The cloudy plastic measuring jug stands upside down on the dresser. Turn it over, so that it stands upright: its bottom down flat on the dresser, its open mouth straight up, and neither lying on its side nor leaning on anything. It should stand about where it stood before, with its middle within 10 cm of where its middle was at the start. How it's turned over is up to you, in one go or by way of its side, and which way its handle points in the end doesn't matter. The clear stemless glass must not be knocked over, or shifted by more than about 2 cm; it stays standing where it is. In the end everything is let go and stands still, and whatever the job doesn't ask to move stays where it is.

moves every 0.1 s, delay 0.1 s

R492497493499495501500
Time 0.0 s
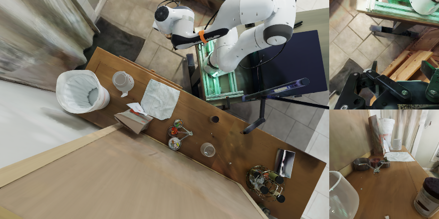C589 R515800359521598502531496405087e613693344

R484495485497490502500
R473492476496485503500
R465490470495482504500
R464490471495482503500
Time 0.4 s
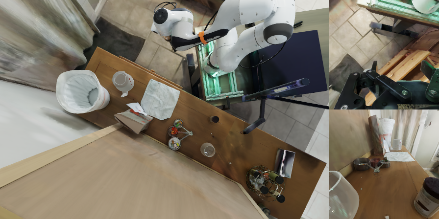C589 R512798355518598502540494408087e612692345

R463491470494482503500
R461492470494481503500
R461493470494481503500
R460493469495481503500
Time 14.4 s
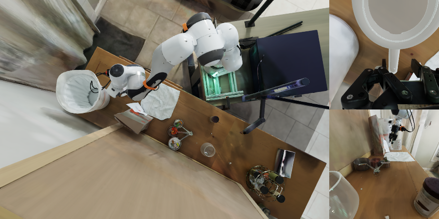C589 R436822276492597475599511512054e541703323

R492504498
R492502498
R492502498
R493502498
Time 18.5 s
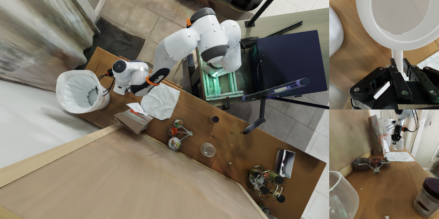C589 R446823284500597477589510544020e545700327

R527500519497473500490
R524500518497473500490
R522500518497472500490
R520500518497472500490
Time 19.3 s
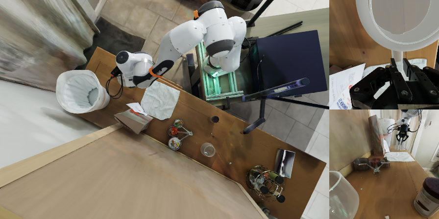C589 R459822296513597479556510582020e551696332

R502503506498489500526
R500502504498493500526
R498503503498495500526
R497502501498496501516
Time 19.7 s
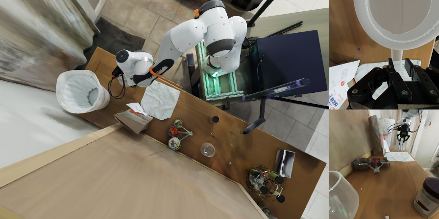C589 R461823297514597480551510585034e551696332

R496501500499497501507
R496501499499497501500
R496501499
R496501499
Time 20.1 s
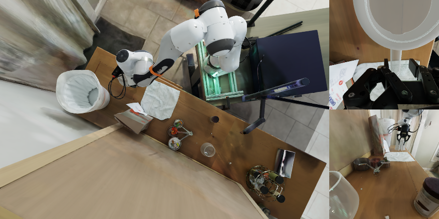C589 R461823297515597479549511587046e551696333

R496501499
R496501499
R496501499
R496501498
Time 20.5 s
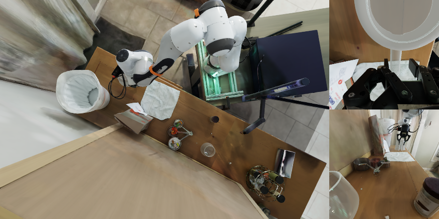C589 R461823298515597479548511587046e551696333

R495503499502501503500
R495505499505502506500
R495509499510502511500
R497512499513504514500
R502510497510504511500
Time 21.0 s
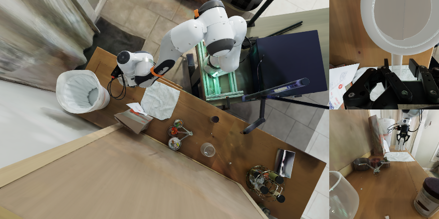C589 R458824298508598484547510588046e551696332

R506507497510504512500
R505504501512504514500
R504502503514504517500
R506500503514504518500
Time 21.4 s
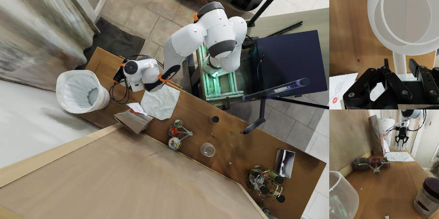C589 R456828297495600497546505589046e552696330

R507498502514504519500
R508497503513504519500
R508496502510504517500
R508496501507504514500
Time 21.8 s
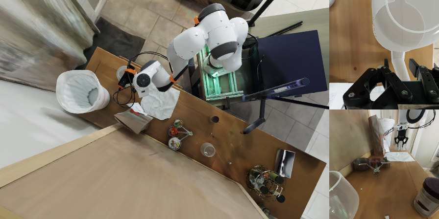C589 R455829298477596513546499589046e553695329

R507495501503503509500
R507494501501503506500
R506494501499503503500
R507494501498503503500
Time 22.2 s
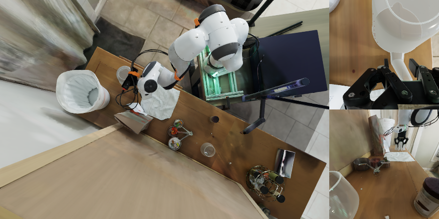C589 R455830298469593519547497588046e554695328

R507494500498502502500
R507494500498502502500
R507495500
R506496500
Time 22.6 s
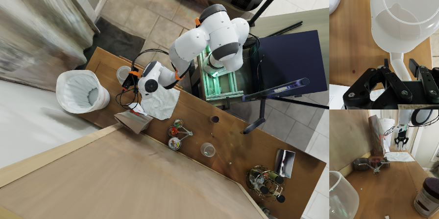C589 R456829298469593519548498588046e555695328

R504498500
hold
hold
R498501500
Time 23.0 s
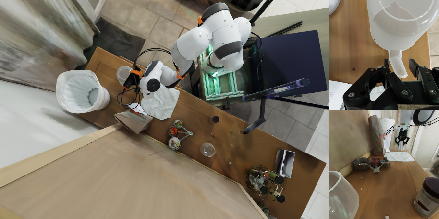C589 R458828298468593518549500587046e557694329

R498501500
R498501500
R498501500
R498501500
R498501500
R498501500
R498501499
R498501499500500500460
R498501500500500500460
R498501500500500500460
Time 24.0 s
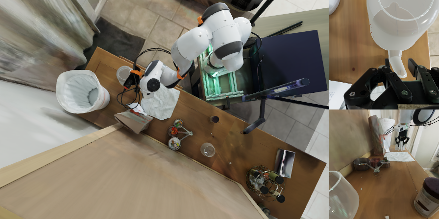C589 R458828298468593518549500587037e557694329

R498501499500500500468
R498501500500500500477
R498501500500500500477
R498501500500500500477
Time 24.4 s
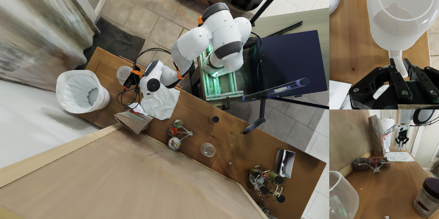C589 R457828298468593518549500587023e557694329

R498501500
R498501500
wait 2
R500493499497501497490
R500485498494502495490
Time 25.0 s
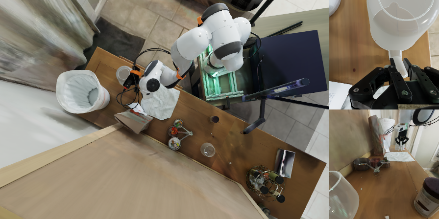C589 R457828298468593518549500587023e557694329

R500471495489504491490
R502459493485505487490
R505452492483506485490
R508447492481506484490
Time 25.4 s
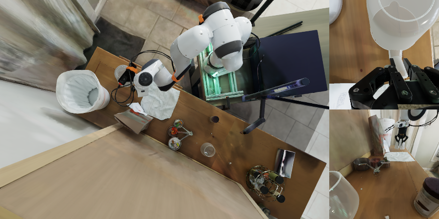C589 R454823297477597508555506583023e558693330

R509448490481505484490
R510450489480505483490
R510454488479504483490
R509457487478504483490
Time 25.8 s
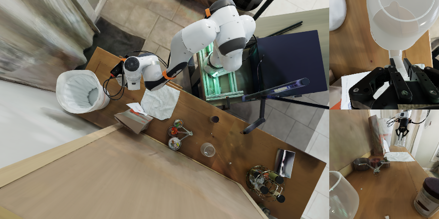C589 R454810296492599491564512576023e561692332

R507461488478504483490
R505463488477505483490
R503467488477505483490
R501471487477504483490
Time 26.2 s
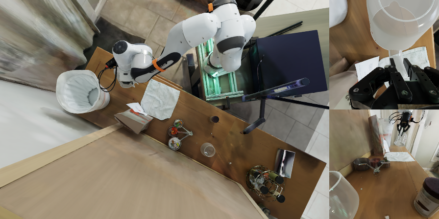C589 R454799295506595471572516567023e560692334

R499475487476504483490
R497477487476504483490
R496480488475504484490
R495482490475504484490
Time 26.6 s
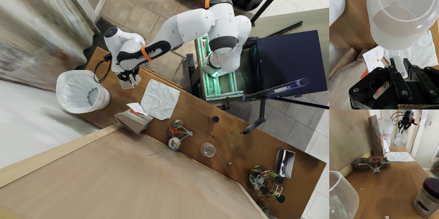C589 R453794295518585451580516557023e554694336

R495484491475503484490
R494486492475503484490
R493488493474504485490
R492491494474504485490
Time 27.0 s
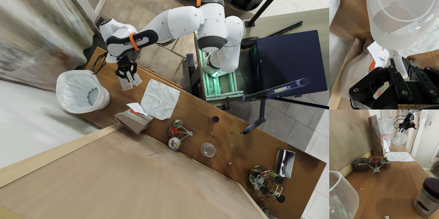C589 R451792295526569432587513547023e545699338

R492494496474504486490
R492496497474504486490
R491498499474504486490
R492499500475503488490
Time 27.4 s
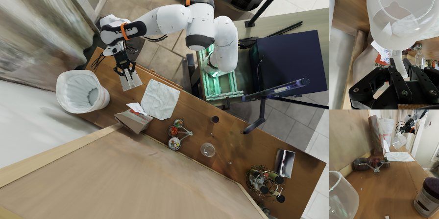C589 R449795297529548417593507537023e535706342

R493496498480502491490
R494495497483501493490
R496495494486500495490
R497496492488499496490
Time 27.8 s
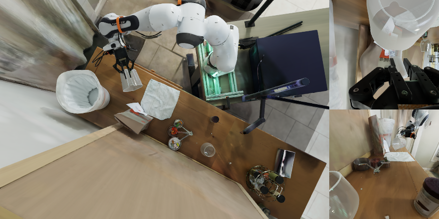C589 R446797300528531409595502530023e528713346

R498497491489499496490
R498498492489499496490
R498499493489500496490
R499499493490500496490
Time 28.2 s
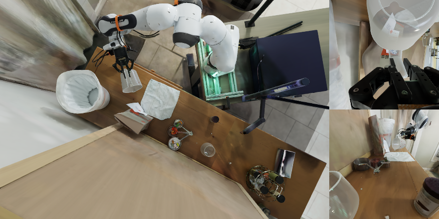C589 R445799301528523407596501529023e524717348

R500498492492499497490
R501496491494498499490
R501495490496498499490
R502494489497498500490
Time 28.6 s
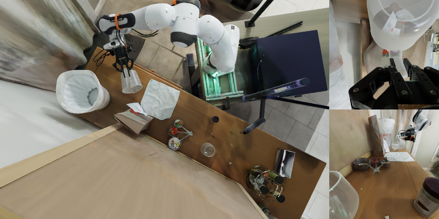C589 R444800302527518405596499527023e522719349

R502494489497498500490
R502494491497498500490
R501493494
R500493498
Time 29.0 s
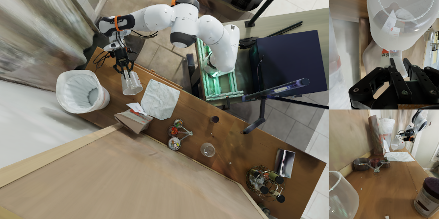C589 R445800299528516406596499529023e522720349

R500493500
R500494501
R500496502
R501497502
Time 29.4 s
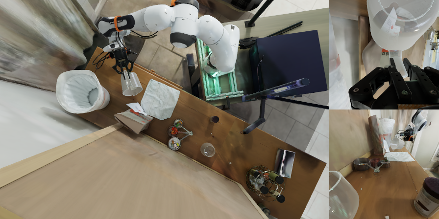C589 R445799299529515406596500529023e522720349

R501498502
R501499502
hold
hold
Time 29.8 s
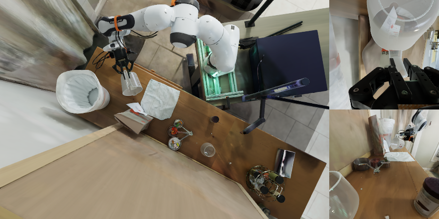C589 R445799299529515405596500529023e522720349

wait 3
R501502500
R500504501
R500505501
R500506501
R500506501500500500514
R500506501500500500512
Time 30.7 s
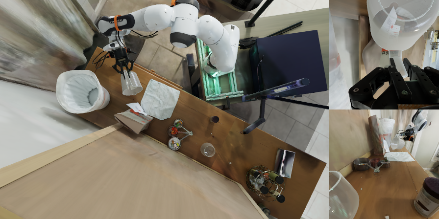C589 R445799299529515405596500529023e522720349

R500506500500500500512
R500506500
R500506500
R500506500
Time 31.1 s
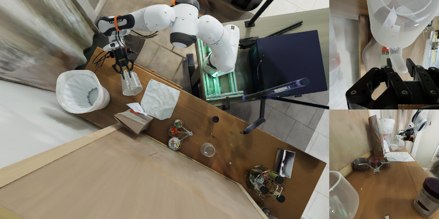C589 R445799299529515405596500529035e522720349

R500505500
R500504501
R500502501
hold
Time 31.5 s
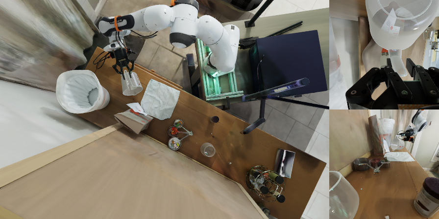C589 R445800299529515405596499529035e521721349

hold
R500501499504500502500
R500503498508500503500
R500505496516500505500
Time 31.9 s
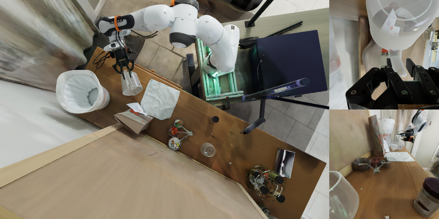C589 R445800300529515405596500529035e521720349

R502507494523500506500
R505503493528500507500
R508499492531500507500
R510497495531501507500
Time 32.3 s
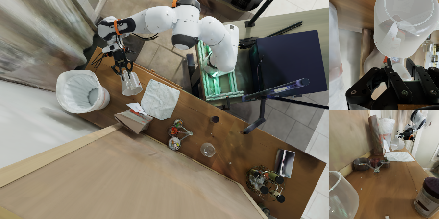C589 R443804299528533410595502530035e524717346

R511497498531502506500
R511498501530503506500
R511499503530503506500
R511500504530503507500
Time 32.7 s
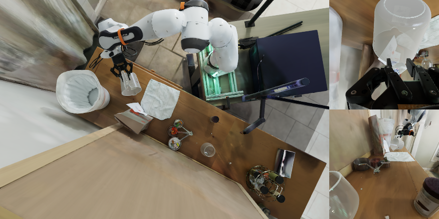C589 R443804297524563426595501531035e534707339

R510500505529503507500
R509499505529503507500
R509497505529503508500
R508496505529503508500
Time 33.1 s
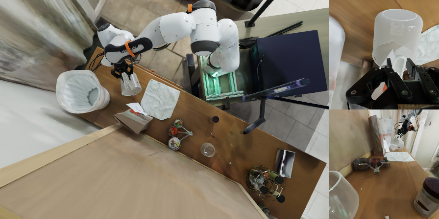C589 R443805298519581444595500532035e541702335

R508495505528504508500
R507494505528504509500
R506494506527503509500
R506494505524503509500
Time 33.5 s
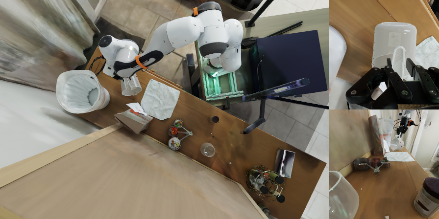C589 R443805299512595470595498532035e547698331

R505494504521503508500
R504494504516503507500
R504494504513503506500
R503494504508503505465
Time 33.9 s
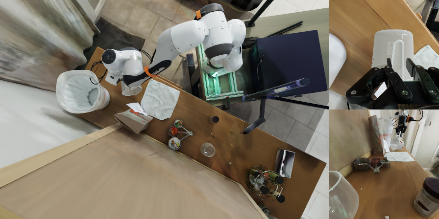C589 R444805299507599490595497532035e550697329

R503495504504503504465
R503495503502503504469
R503495503502503504476
R503495503502503504476
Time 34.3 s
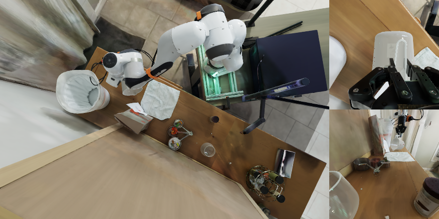C589 R444805300505600494595497531024e551696329

R503495501501502503476
R503495500
R502496500
R500497500
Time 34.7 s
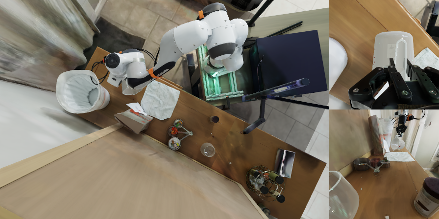C589 R445804300502600495596499529024e553695329

hold
R497495503495500499490
R497491506491501498490
R495487511483502497490
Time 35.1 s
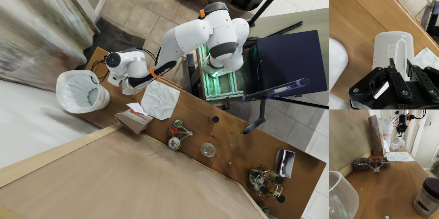C589 R445803301502600494596500528024e554695330

R493483515477501496490
R492484519473501495490
R491485519472500494490
R487488516471500495490
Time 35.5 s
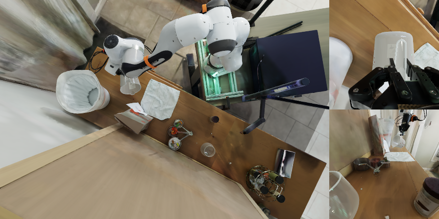C589 R443800306504596474597502522024e554695333

R484492513471499495490
R480498510471499495490
R476504510470498495490
R474509509470498496490
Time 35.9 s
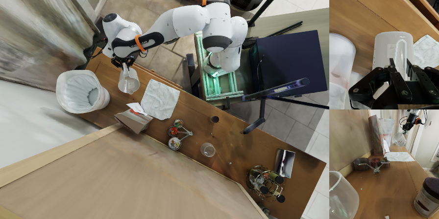C589 R442797313507584446599502517024e549697338

R472513510470499497490
R473516509469499497490
R473517508469499497490
R474519507469499498490
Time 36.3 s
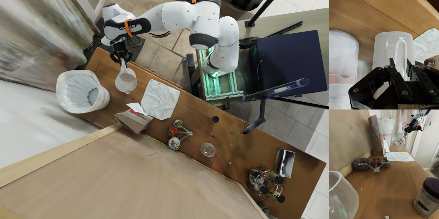C589 R439801317509569428599501513024e540703342

R475520506468499499490
R477522504468499499490
R479522503470499500490
R481517502475499501490
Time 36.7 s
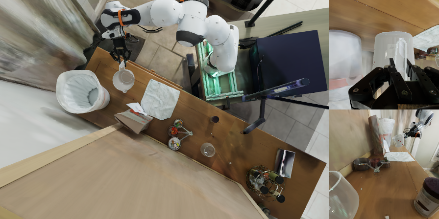C589 R436808320509548413600498510024e528713348

R483513500479499502490
R485507499482499503490
R487503498483499504490
R488502498485499504490
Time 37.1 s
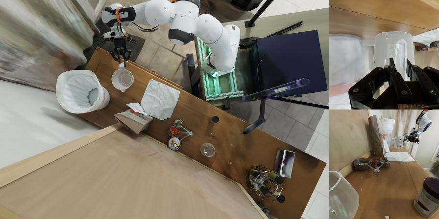C589 R434815321509534406600496508024e521722354

R490502499485499504490
R490502500486499504490
R491502501486499504490
R491501501487499504490
